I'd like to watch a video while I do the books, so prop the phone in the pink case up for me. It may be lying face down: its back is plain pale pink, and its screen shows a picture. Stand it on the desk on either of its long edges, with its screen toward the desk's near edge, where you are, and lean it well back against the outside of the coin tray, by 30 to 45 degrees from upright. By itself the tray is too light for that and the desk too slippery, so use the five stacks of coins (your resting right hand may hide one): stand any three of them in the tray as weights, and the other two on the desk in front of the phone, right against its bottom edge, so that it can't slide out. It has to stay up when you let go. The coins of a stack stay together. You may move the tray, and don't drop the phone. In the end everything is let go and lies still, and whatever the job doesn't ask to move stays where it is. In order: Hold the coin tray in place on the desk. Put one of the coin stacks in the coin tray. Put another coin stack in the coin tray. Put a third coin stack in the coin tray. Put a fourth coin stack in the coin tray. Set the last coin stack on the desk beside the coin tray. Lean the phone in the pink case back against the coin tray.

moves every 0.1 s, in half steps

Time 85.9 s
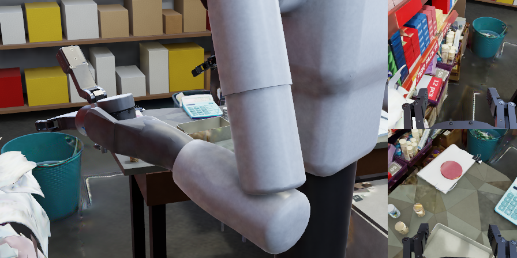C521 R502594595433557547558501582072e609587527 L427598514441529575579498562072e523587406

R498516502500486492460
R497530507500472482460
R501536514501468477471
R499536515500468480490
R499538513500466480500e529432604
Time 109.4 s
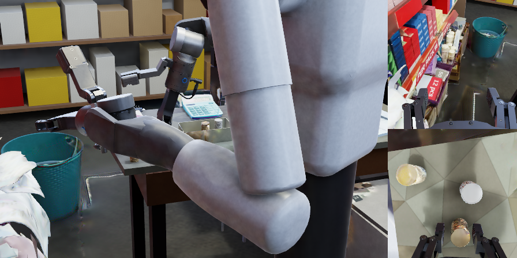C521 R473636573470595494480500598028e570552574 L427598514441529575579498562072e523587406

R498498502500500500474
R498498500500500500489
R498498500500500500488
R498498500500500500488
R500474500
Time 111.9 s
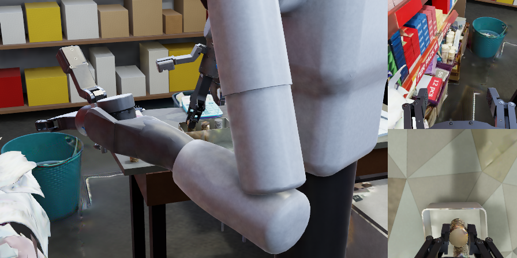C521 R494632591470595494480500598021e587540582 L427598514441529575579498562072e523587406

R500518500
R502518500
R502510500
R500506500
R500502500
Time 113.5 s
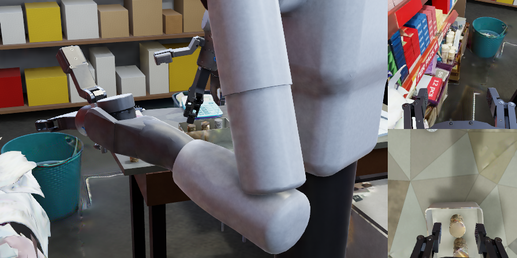C521 R491625589470595494480500598043e586539582 L427598514441529575579498562072e523587406

R425472459
R429496467
R438510471
R437512467
R442512470
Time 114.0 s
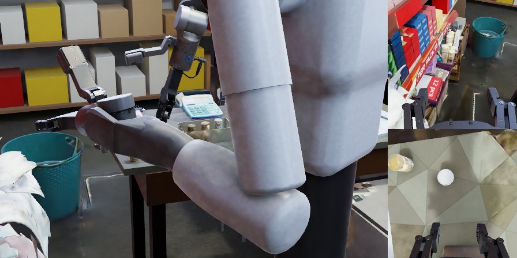C521 R474625580469595494479499598045e571541579 L427598514441529575579498562072e523587406

R449510472
R463508482e456494487
R470506484e463490490
R474504493
R475504491
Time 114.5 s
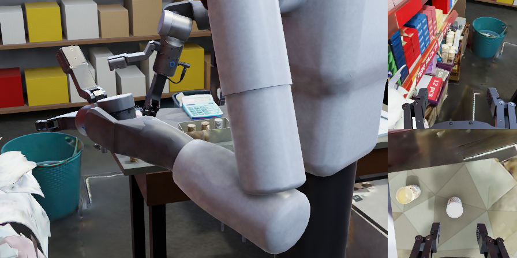C521 R465627576470595494479500598045e562541576 L427598514441529575579498562072e523587406

R482502492
R484502493
R487502495
R486502493
R486502493e480486494
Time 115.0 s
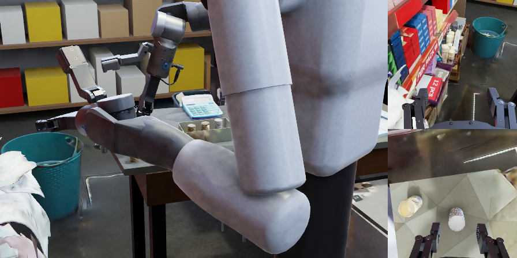C521 R461627574469595493480500598045e558541574 L427598514441529575579498562072e523587406

R489502494e481484496
R495500503
hold
hold
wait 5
R500510500
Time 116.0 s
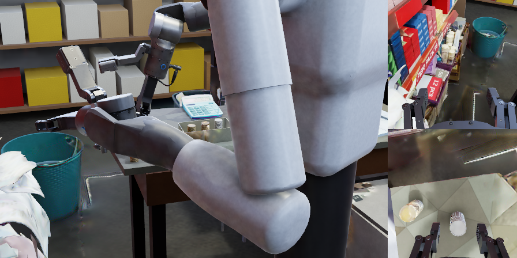C521 R460627574469595494479500598045e556540573 L427598514441529575579498562072e523587406

R500522500
R502530500
R503532497
R503532497
R503532497
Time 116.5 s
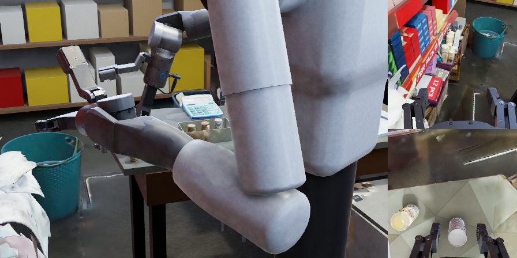C521 R460634574469595494480499598045e554542572 L427598514441529575579498562072e523587406

R504522499500500498464
R504510499500500498464
R502502498500500498474
R502502498500500500488
R502502500500500500488
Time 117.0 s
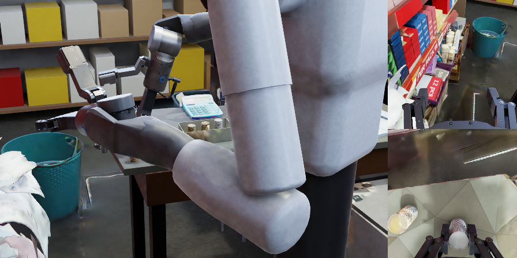C521 R460635574470595494480500598021e554543571 L427598514441529575579498562072e523587406

R502502500500500500488
R502476500
R502450500
R508418500
R520402500
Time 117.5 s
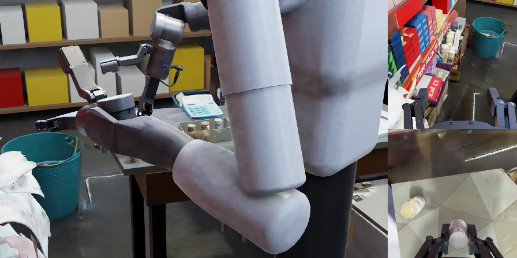C521 R463625573471595494480500598022e558539575 L427598514441529575579498562072e523587406

R543432499e555462537
R558468495e565476533
R575494496
R548496493
R545498492
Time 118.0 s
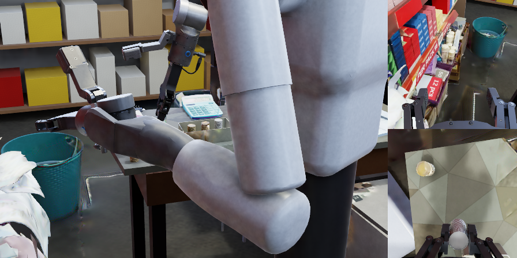C521 R476619573470595494480499598022e573535581 L427598514441529575579498562072e523587406

R557498491
R574502494e567480516
R547500492e539474512
R547504498
R559508497
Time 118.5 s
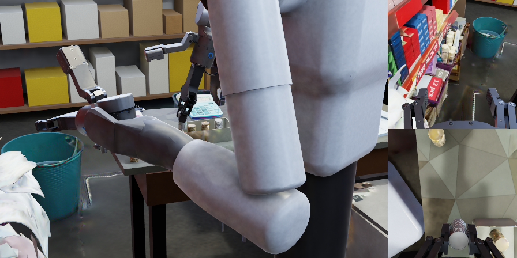C521 R489620571470595494480500598022e584532584 L427598514441529575579498562072e523587406

R572516494
R543512492
R520526496
R506536499e496500501
R512542499e494502499
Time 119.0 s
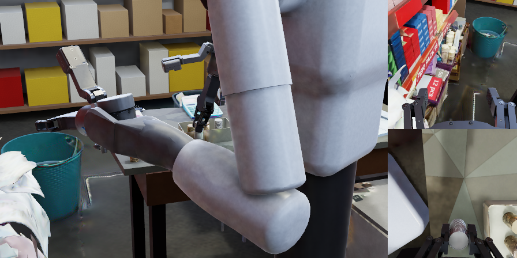C521 R499627570470595494480500598022e592533584 L427598514441529575579498562072e523587406

R509532502
R503524503
R502522500
R500518500
R498516500
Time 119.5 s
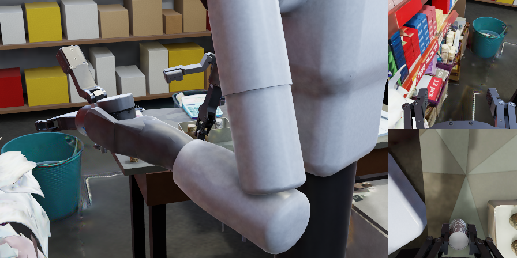C521 R500633570470595494480500598022e591534583 L427598514441529575579498562072e523587406

R498514500
R498514500
R498514502
R498508502
hold
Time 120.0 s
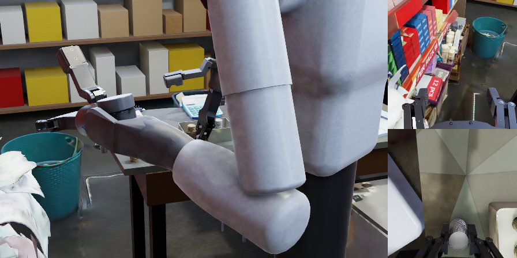C521 R500635571470595494480500598022e590535583 L427598514441529575579498562072e523587406

hold
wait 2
R500500500500500500519
R500500500500500500519
R500498500500500500515
R500496500
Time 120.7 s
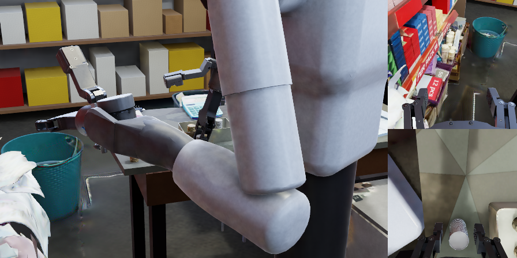C521 R500636571470595494480500598039e590535583 L427598514441529575579498562072e523587406

R500472500
R500448500
R474430495500500500507
R454428488500500500507
R434456480501500504505
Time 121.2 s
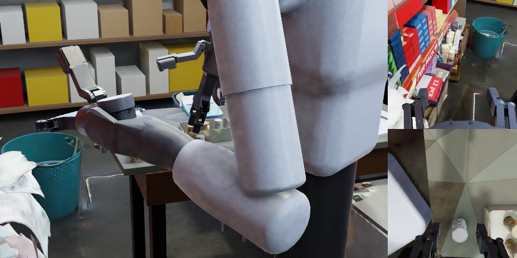C521 R495624569470595494480500598045e588532584 L427598514441529575579498562072e523587406

R430488479
R440506479
R440508480e432500490
R434508480e428496487
R437506485
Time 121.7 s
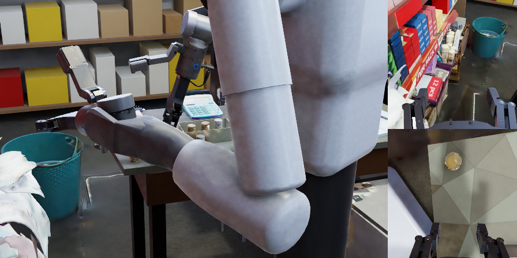C521 R479625563470595494480500598046e572533581 L427598514441529575579498562072e523587406

R439506485
R443506484
R449506483
R462506488
R471504490e464488485
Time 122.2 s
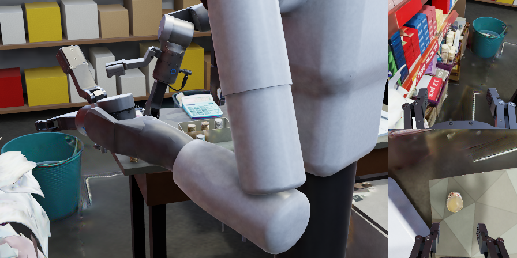C521 R466626559470595494480500598046e560535577 L427598514441529575579498562072e523587406

R475502491e467484489
R477500499
R481500498
R485500495
R487500495
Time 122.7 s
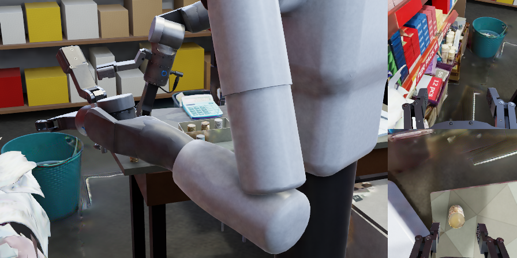C521 R461627558470595494480499598046e554534574 L427598514441529575579498562072e523587406

R487500495
R487502495e479488490
R491500496e484486493
R497498503
R498498502
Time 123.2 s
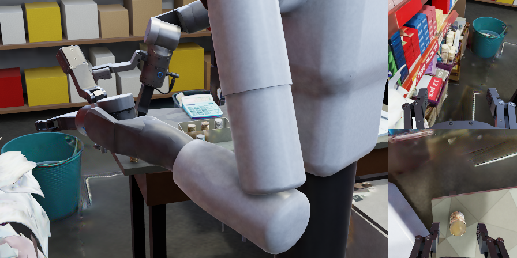C521 R460628557470595494480499598046e551532573 L427598514441529575579498562072e523587406

hold
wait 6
R498510500
R498522500
R502530500
R504532499
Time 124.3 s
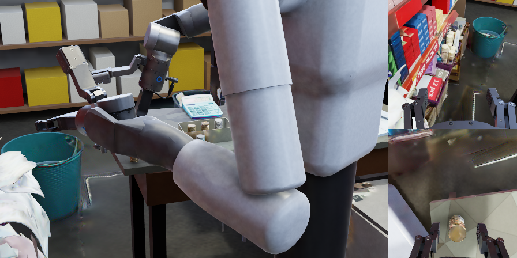C521 R459631557469595494480500598046e551534572 L427598514441529575579498562072e523587406

R504532499
R504532499
R504522499500500498463
R502510500500500498463
R500502500500500500474
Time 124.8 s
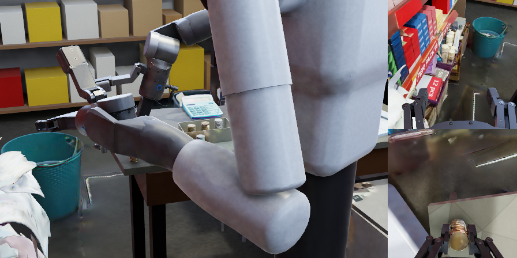C521 R459635557470595494480500598022e550536571 L427598514441529575579498562072e523587406

R502502500500500500488
R502502500500500500488
R502502502500500500488
R502476502
R502450502
R510418506
R521402510
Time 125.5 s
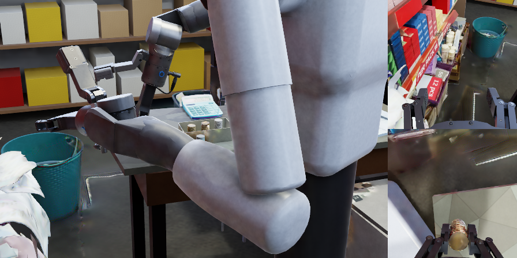C521 R462625557470595494480500598022e554531574 L427598514441529575579498562072e523587406

R543434517
R558470520
R570492521
R544494515e536476516
R542496515e536476515
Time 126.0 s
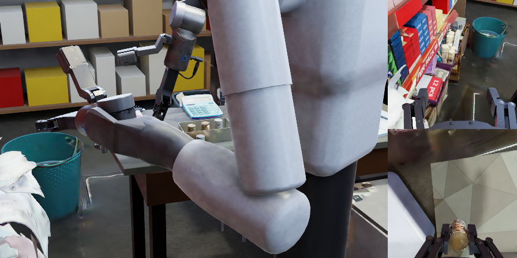C521 R475619562470595493480500598022e567525581 L427598514441529575579498562072e523587406

R558496520
R571500525
R546498512
R546498512
R557496518
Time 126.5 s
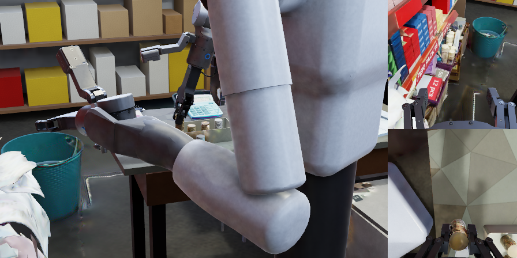C521 R489619566470595494480500598022e580522584 L427598514441529575579498562072e523587406

R571500525
R544498515
R544498513
R555498516
R571500523
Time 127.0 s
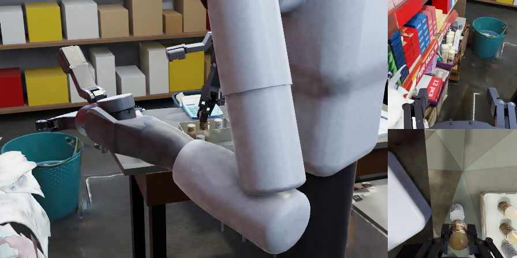C521 R504619572470595494480500598022e594520585 L427598514441529575579498562072e523587406

R546498514
R544504515
R555510518
R569516524
R541508511
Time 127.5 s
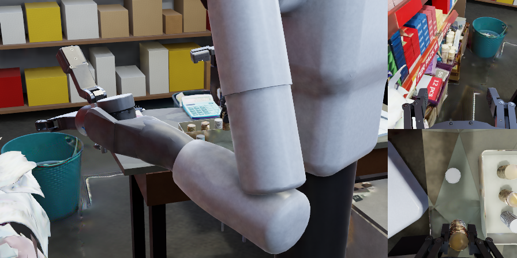C521 R517622576470595494480500598022e606519583 L427598514441529575579498562072e523587406

R519524504
R506536501
R513544503
R509534502
R505526503
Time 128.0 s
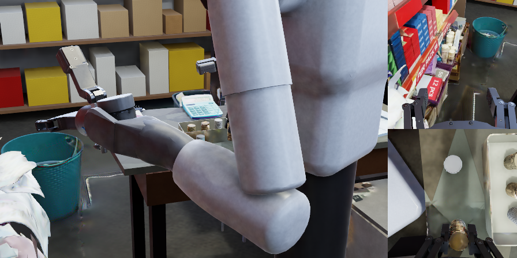C521 R520630577470595494480500598022e606522583 L427598514441529575579498562072e523587406

R502522502
R500518502
R500516502
R498516502e498516500
R500516502e498516498
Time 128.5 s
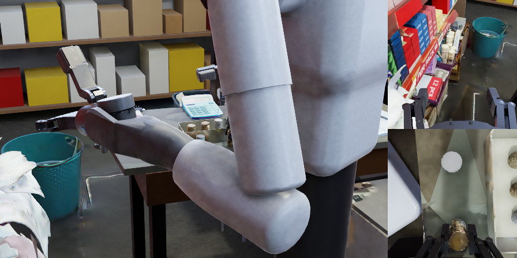C521 R520634577470595494480500598022e605524583 L427598514441529575579498562072e523587406

R500514498
R498508500
hold
hold
hold
hold
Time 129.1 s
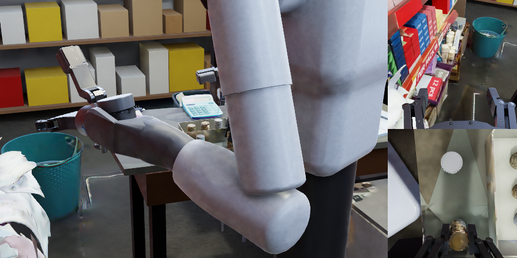C521 R520635577469595494480500598022e605525583 L427598514441529575579498562072e523587406

R502502500500500500519
R502500500500500500519
R502498500500500498515
R498494500
R498468500
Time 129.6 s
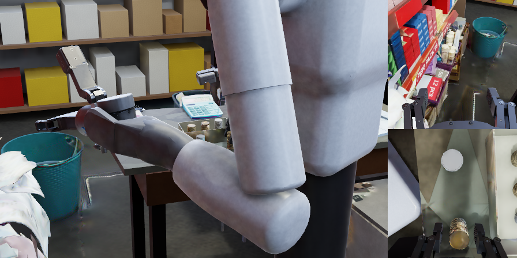C521 R520635577471595494480500598039e606525583 L427598514441529575579498562072e523587406

R498442500
R503434503501514506533
R510440506504526509533
R531462510504532507523
R539478512504534509506
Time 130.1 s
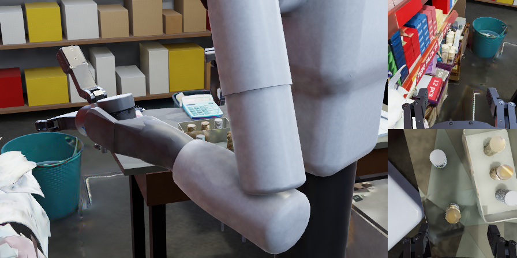C521 R524623580465594503499497600071e617522579 L427598514441529575579498562072e523587406

R550494513504536507500
R552502511502534508500
R550504513502534508500
R552508513502536508500
R552508511502536508500
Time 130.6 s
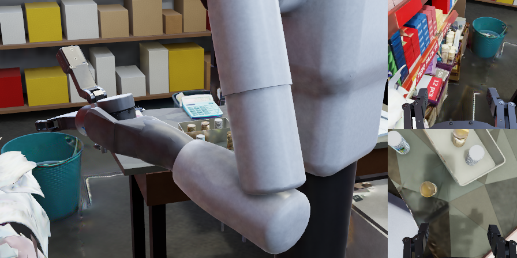C521 R537623585462591518532495595072e631522571 L427598514441529575579498562072e523587406

R554508511504534507500
R552506511504534507500
R552508511502536508500
R552508513502536508500
R554508513501534506500
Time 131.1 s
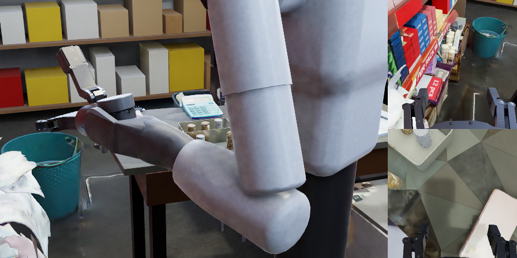C521 R550625590463587533561495579072e640521564 L427598514441529575579498562072e523587406

R552508511501534506500
R550508511502534508500
R531506503501520504500
R527514502501518504500
R524516505501522506500
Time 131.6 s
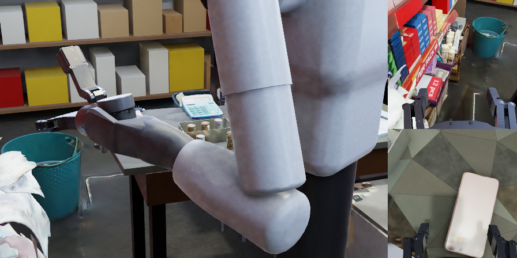C521 R559627593468584544578498562072e643520561 L427598514441529575579498562072e523587406

R530520504500522502500
R515512503500512502500
R506514499500508502500
R504516499500510502500
R504518499500510502500
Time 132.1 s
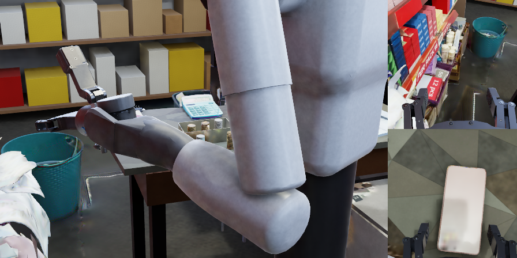C521 R562630594471583548585499552072e641521564 L427598514441529575579498562072e523587406

R504516499500510502500
R506516499500510502500
R504516499500510502500
R504514499500508500500
R502508498
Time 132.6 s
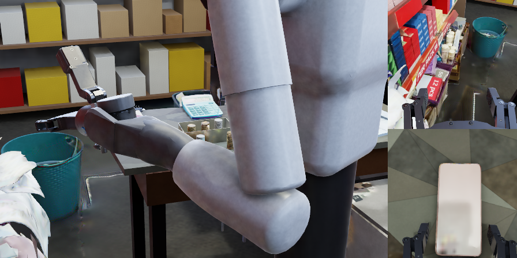C521 R563634594474582551589500545072e637522567 L427598514441529575579498562072e523587406

hold
hold
hold
R494508511
R489514525
R490518521
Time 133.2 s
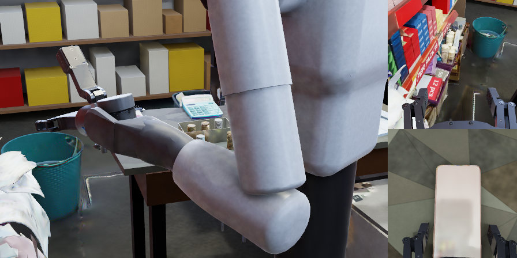C521 R562636596475582551589500545072e635523569 L427598514441529575579498562072e522587406

R492518512
R496520501 Le484496485
R500520498 Le484496483
R500512498500498500476
R500504500500498500476
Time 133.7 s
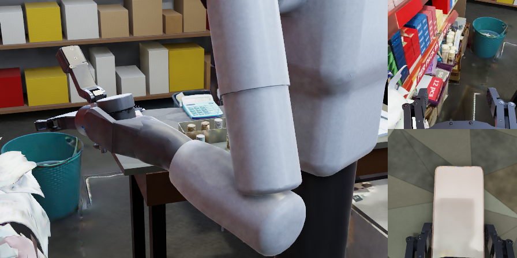C521 R562640597474582551589500545063e632525571 L427598514441529575579498562072e521587405

R500500500500500500484
R500500500498500500486
R500500500498500500486
R500500498500500500486
R500472498498500502490 L517500513503510512500
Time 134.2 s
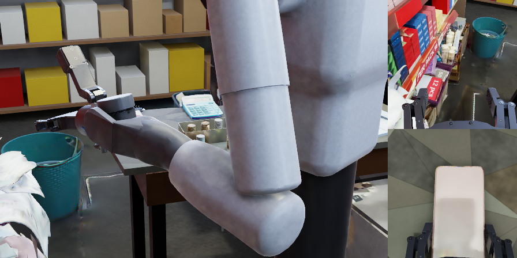C521 R562639597475583550589500545062e633524569 L427598514442527576579499561072e520586404

R500444498 L536498525508518525500
R491424504489494515490 L550506530507524529500
R486422501479490525490 L552508529506524527500
R487422505475492528490 L547508528506524527500
R480422500475492528490e544470439 L548506530507524529500
